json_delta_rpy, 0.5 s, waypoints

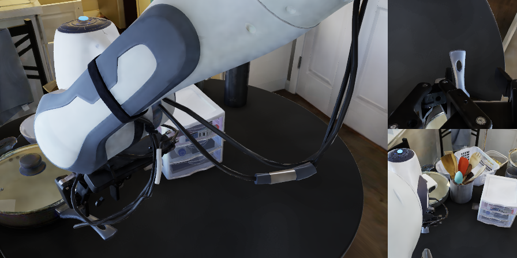R 472 260 202, 9 6 -99, -33 94 3, 60. Camera -49 302 702, 76 -33 -56, -40 -91 0

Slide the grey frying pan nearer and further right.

{"arm": {"position": {"x": 106.7, "y": 32.1, "z": -67.4}, "rotation": {"roll": -3.6, "pitch": 4.8, "yaw": 5.7}}}
